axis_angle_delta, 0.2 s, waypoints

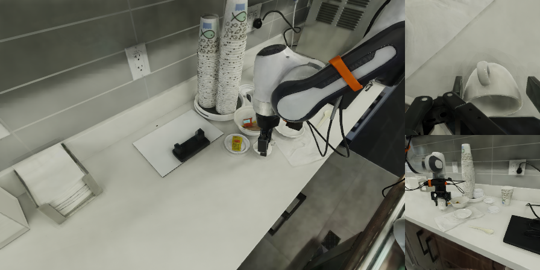R 478 129 40, -18 -7 -98, -45 89 2, 74. Camera 265 600 607, 52 -43 -74, -63 -78 1

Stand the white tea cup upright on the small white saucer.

position: 0.9 0.2 -1.0; rotation: -0.18 -0.98 0.10 1.4; gripper: 7.4
